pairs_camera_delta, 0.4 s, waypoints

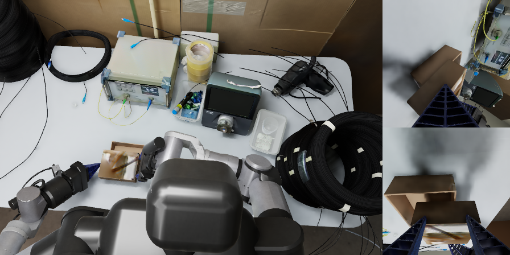R -200 152 1156, -42 28 86, -10 93 -36, 64. L -356 142 1162, 49 -41 77, 8 -86 -51, 0. Camera 1224, 0 -36 -93

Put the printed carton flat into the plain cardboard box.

R: position x=-6 y=-3 z=-5 rotation rx=+0.4 ry=+0.3 rz=+0.6 grip=-1 | L: position x=+8 y=+0 z=-6 rotation rx=+0.8 ry=+0.8 rz=+0.1
